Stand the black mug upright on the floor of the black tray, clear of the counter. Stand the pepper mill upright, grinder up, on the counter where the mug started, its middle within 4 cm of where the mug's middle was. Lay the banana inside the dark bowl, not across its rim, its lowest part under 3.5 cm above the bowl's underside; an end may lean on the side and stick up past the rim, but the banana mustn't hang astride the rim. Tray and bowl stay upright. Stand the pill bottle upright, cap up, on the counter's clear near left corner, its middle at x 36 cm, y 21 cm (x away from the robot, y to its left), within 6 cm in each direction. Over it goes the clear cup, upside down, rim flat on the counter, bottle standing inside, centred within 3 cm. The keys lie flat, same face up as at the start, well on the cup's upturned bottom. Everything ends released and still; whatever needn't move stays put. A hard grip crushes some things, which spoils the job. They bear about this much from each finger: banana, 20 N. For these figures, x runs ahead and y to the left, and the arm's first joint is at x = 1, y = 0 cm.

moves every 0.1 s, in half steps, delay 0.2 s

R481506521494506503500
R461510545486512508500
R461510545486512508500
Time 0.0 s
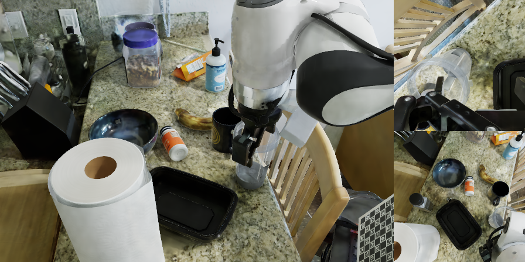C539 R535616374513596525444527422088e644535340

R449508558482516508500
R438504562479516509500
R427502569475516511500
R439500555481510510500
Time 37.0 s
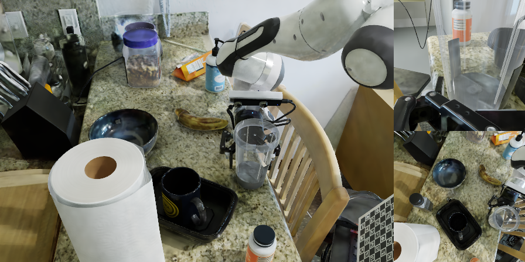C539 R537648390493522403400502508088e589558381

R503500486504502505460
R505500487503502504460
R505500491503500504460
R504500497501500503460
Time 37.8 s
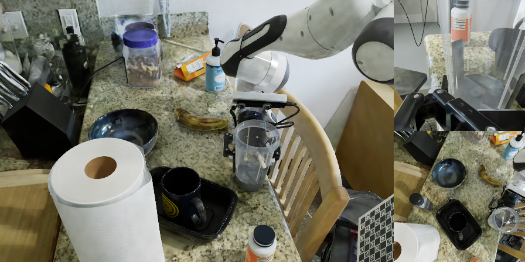C539 R537648387490525404400500510077e592554379

R502460497540498495490
R501448494545500493490
R501444489544500490490
R502444488542500491490
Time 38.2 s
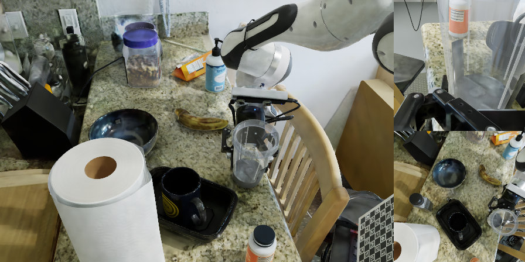C539 R535646388490539409400497509077e597549374

R505458491527502492490
R509476496516502493490
R512492502507502492490
R513502510504502493490
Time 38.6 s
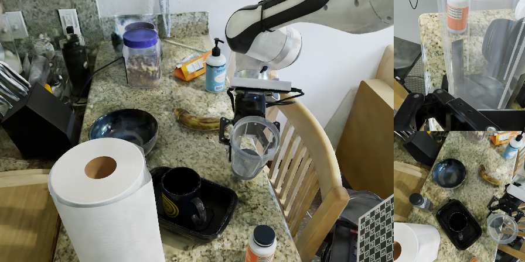C539 R534639385491556418400496508077e609541367

R509504512502502492490
R508500511502500492490
R503498511501500494490
R501496507
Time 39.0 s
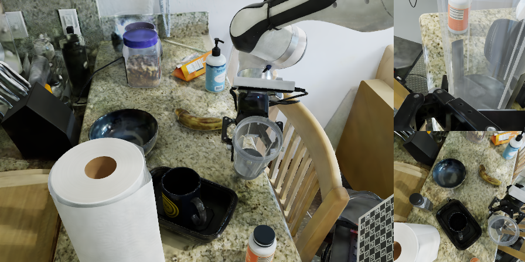C539 R535639385491557419400497509077e612540366

R497496505
R495494504
R496496503
hold
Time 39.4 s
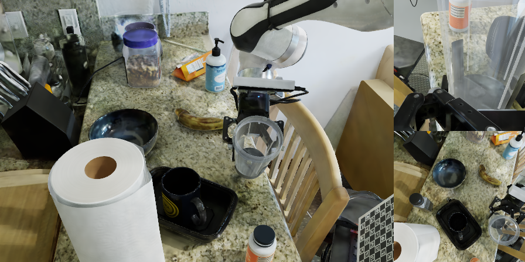C539 R535639386491558419400498509077e612540366

hold
hold
hold
hold
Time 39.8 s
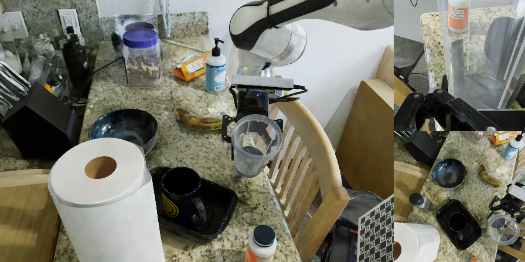C539 R535638386492558419400498509077e612540366

hold
hold
hold
hold
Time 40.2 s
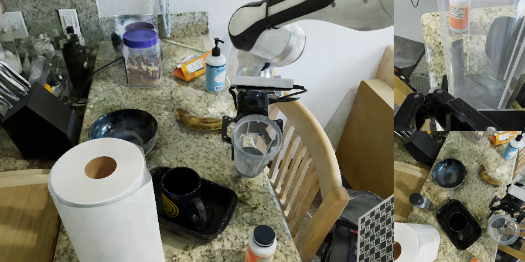C539 R535639386492558419400499509077e611540366

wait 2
R497486496513500501490
R492476493524500502490
R487460486538500501490
R484444475550502501490
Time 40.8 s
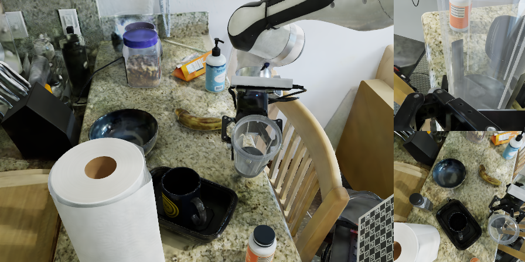C539 R535639386493560420400499508077e612540366

R485436466555502501490
R489436459557504504490
R492442457557504504490
R497448457557504504490
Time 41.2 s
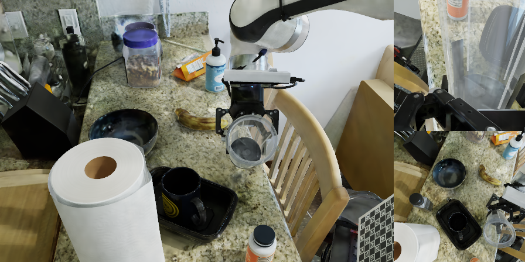C539 R532633386497577436400501505077e622536362

R497454460555504504490
R496458461554504505490
R495460463556502506490
R495462465556500506490
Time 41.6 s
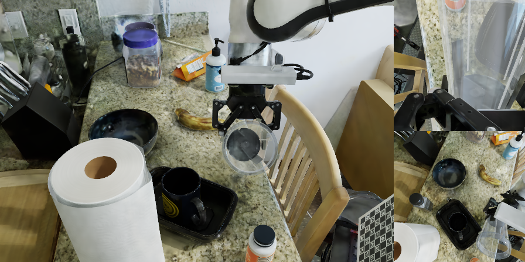C539 R530624382499592461400501505077e636534358

R493462464557500504490
R493464464557498504490
R493464464556498506490
R492466466556496506490
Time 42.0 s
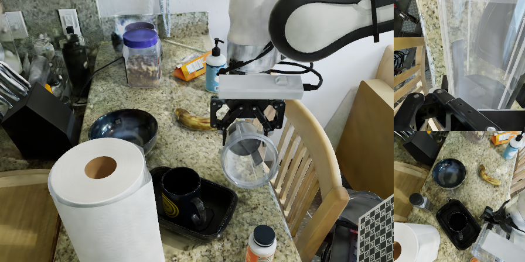C539 R529618378501599489400502504077e643534354

R494466467554496505490
R496466466554494505490
R500468463555494504490
R503466463556494502490
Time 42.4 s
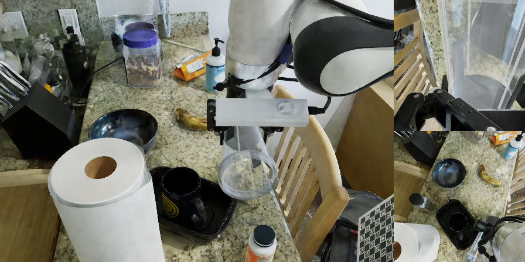C539 R527612374501598518400501503077e645534350

R503466463556494502490
R503466463555492501490
R500468463554492503490
R498472462554492503490
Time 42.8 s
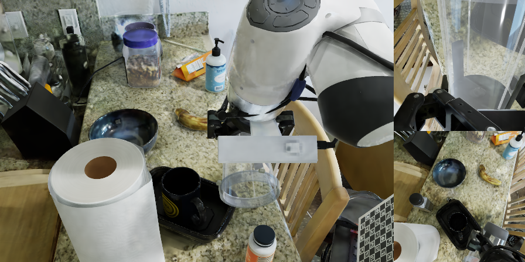C539 R527608369502589546400501501077e645534347

R496476461555492501490
R496480459555490501490
R495484456555490501490e468500471
R495486456555490501490
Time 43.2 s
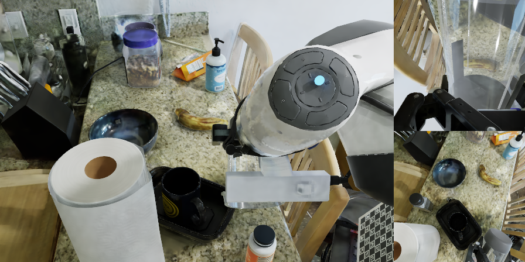C539 R528603365500572569400501499077e644535344

R498488455555490501490
R498492458555490501490
R500496459555492501490
R500500459555490501490
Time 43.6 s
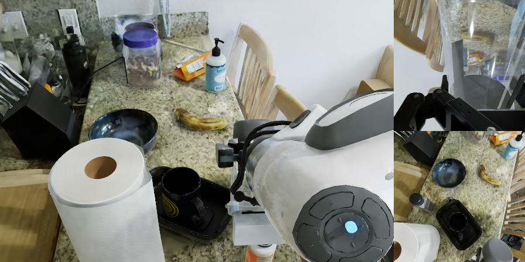C539 R529599359497549587400501496077e639535340

R502504455556490502490
R504508452556490502490
R507514447556490502490
R508520445555488501490
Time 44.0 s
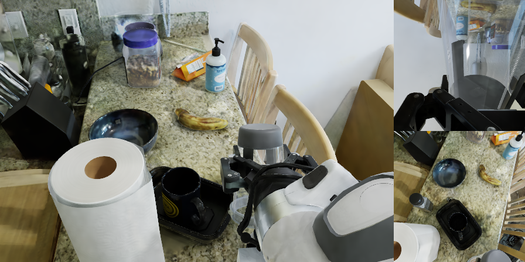C539 R531597354495522597400500495077e630535338

R509528443554488503490
R509534443552488502490
R508544449543488501490
R506554457534490501490
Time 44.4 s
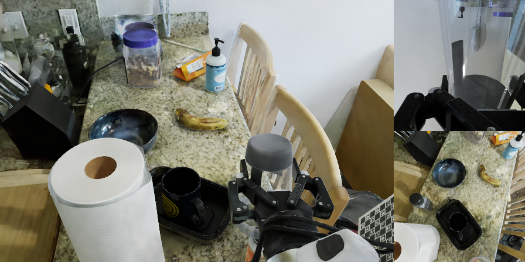C539 R533598347493494600400500493077e616538335

R501572470521492500490
R499588481510494499490
R496576486504494497490
R496574491
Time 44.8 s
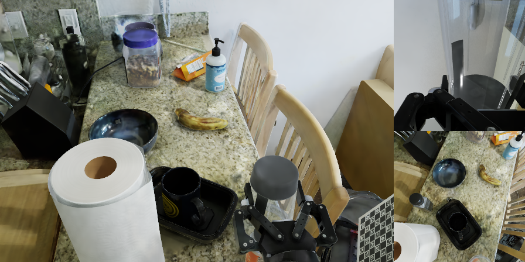C539 R535605342491477597400499490077e603544333

R496568491
R499564490
R499556490
R501548489
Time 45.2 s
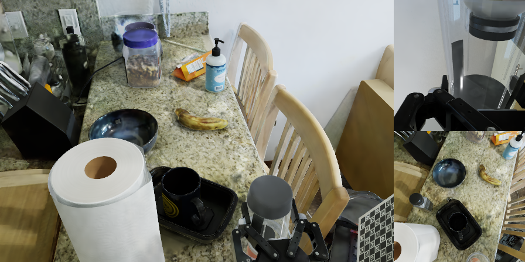C539 R534616342489476596401499488077e594549331

R503542490
R503536490
R505532491
R504526493e497508480
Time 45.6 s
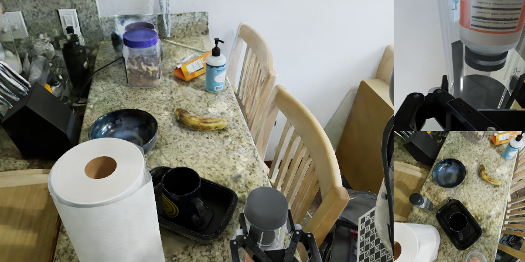C539 R534622342489475596401499488077e590552330

R506524494e501508478
R507526492
R507530492
R508528493495500497490
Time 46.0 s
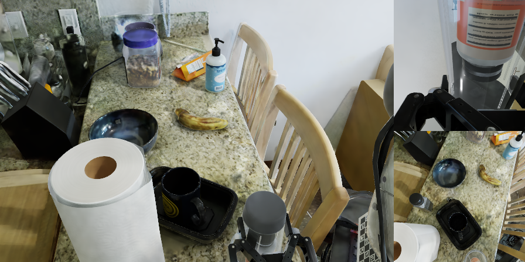C539 R533624342489474596401499488077e588554329

R507526495493502496490
R508522498493502496490
R509518496494502494490
R509516496494500494490
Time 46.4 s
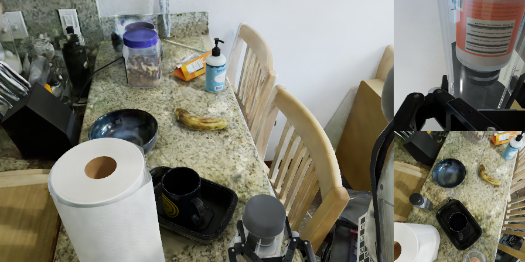C539 R533626341488473596401499488077e587555328

R509516496494500494490
R506514497495500497490
R504508497
R502504501
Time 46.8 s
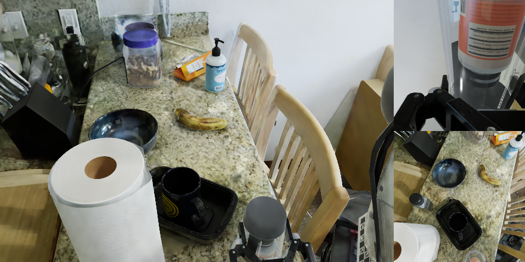C539 R534627341489474596401500488077e587555327

hold
hold
hold
hold
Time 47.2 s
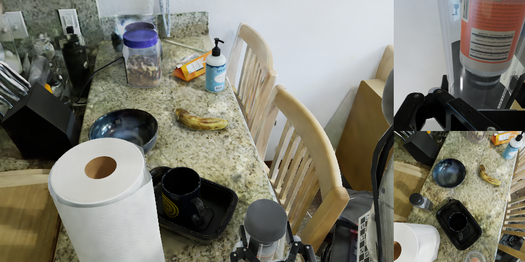C539 R534628341489476596401500488077e587555327

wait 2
R500496500500500500514
R500496500500500500512
R500496500500500500512
R500494500500500500506
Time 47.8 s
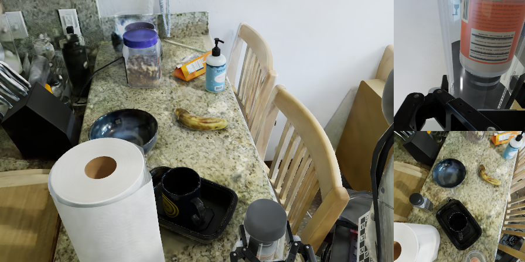C539 R534628341489476596401500488080e587555327

R502476492
R503458483
R505442475499498497500e545470493
R506432469498498495500e554464494
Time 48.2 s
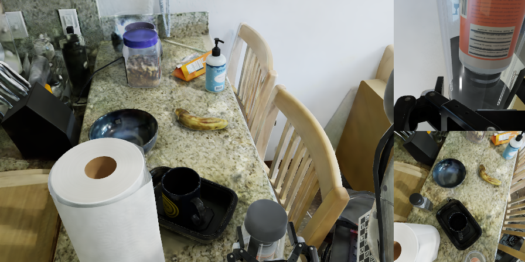C539 R534627341489476596401499488088e589554327

R497428480490496485500
R486430497480492478500
R468438528472488468500
R459440553466484463500
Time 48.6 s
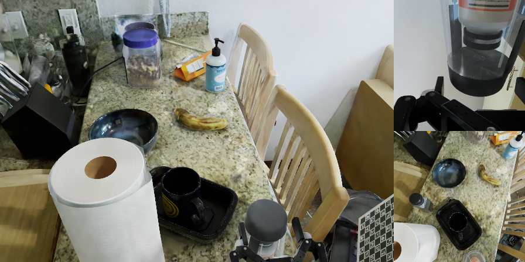C539 R534618337487479597401501487088e596549327

R453448575464482462500
R454456586464480462500
R471470568477482471500
R474482570477482471500
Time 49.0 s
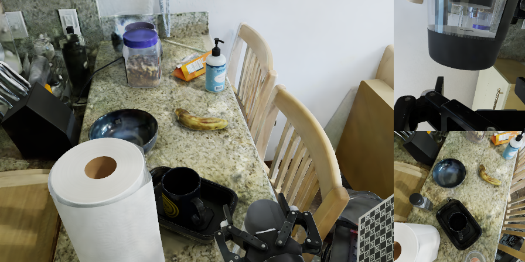C539 R526611342480501598403513480088e612540333

R473496572475480467500
R477502561481484473500
R476500571479484472472
R474506575475482470472
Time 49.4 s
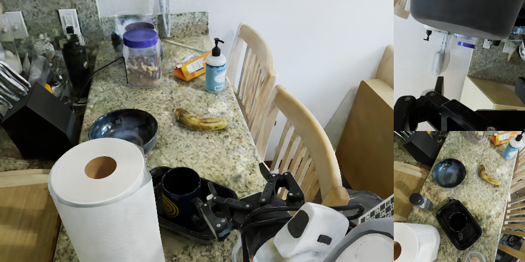C539 R520607351473518594407521469088e628535338

R479508562478486474474
R480510572476484473484
R479516575474482472494
R482518565478484474500
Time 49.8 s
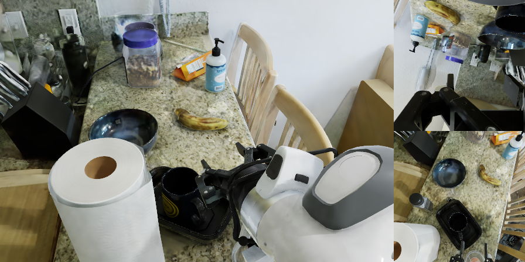C539 R515606361469534589412525460063e637534342

R481520574478482474500
R480526576474480472500
R484528569478482474500
R486530577478482474500
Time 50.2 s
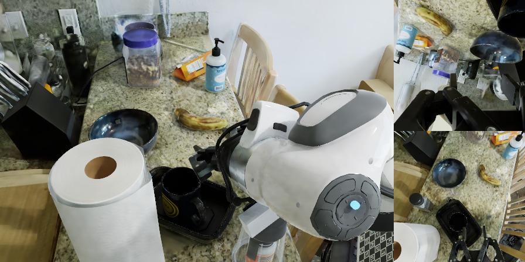C539 R510607371467550580418527449060e642534345

R486534579476480473500
R487536573477482476500
R487538580477480476500
R485540583477480476500
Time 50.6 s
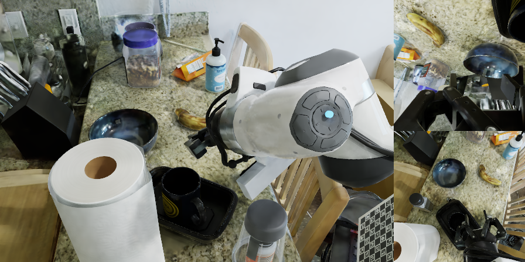C539 R507610382466564569426527438060e644534348

R485542583479478477500
R483548587479478477500
R482554589479478477500
R480560592479478477500
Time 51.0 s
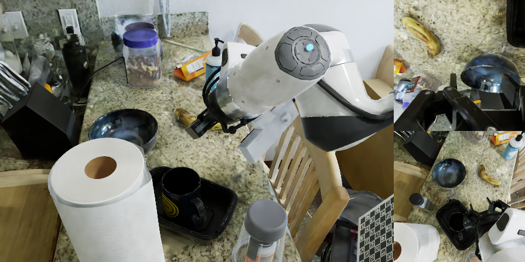C539 R507613394466576556434523428060e643534351

R480552572486482481500
R480554572487482481500
R483558571486480481500
R485564581484478480500
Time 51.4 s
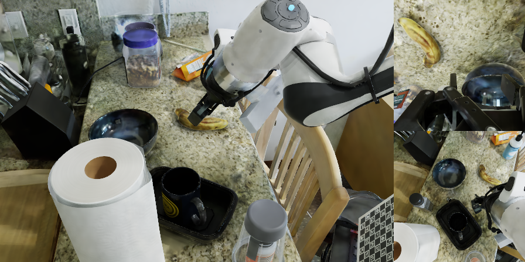C539 R506618406467584543442518420060e640534355

R486556570489482482500
R487560573490480481500
R488564571487478481500
R488568578486476481500
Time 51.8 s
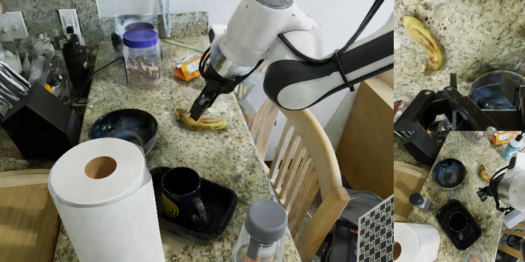C539 R506623417468590532450512415060e634534357

R489560569489480482500
R489564572490480481500
R492566567490480481500
R496566564489482478500
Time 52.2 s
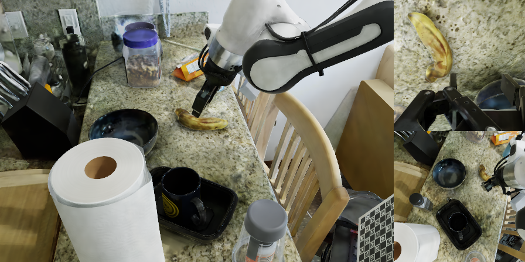C539 R506629427469593521458506410060e626535359

R500562562491482479500
R499554550492486482500
R500550541494486483500
R500548532494488483500
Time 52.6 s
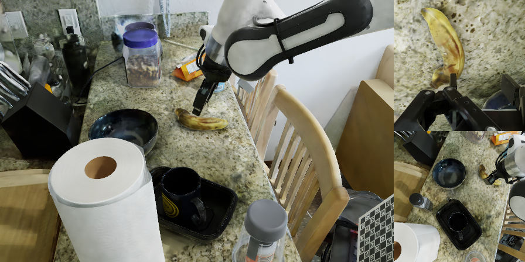C539 R506634435472595514465503407060e617537361

R501546526494488485500
R501544523494490485500
R503544520494490485500
R503544520494490485500
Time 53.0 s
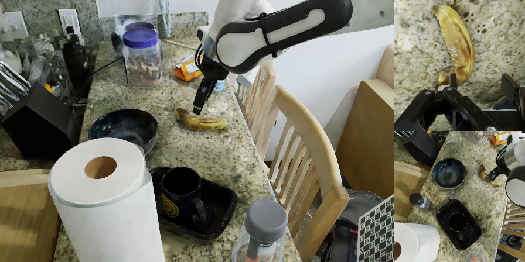C539 R506637440474596510468501405060e612539362

R504544518493490487500
R503542515493492487500
R503538511495494488500
R502534505495494488500
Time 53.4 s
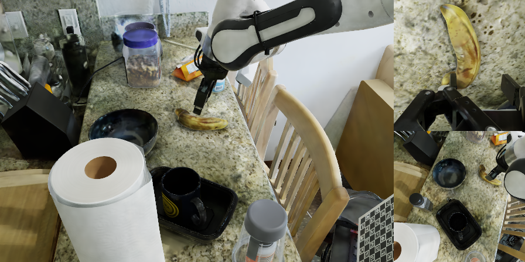C539 R506639442475597508471500404060e609540363

R502532501497494489500
R500532500497494489500
R502532501497494489500
R501528503498496492500
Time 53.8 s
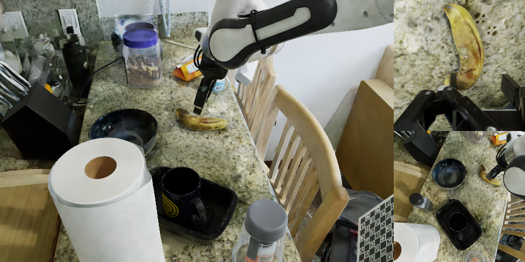C539 R506639443476597507471500404060e608541364

R498520503498498495500
R499510502
hold
R501494498
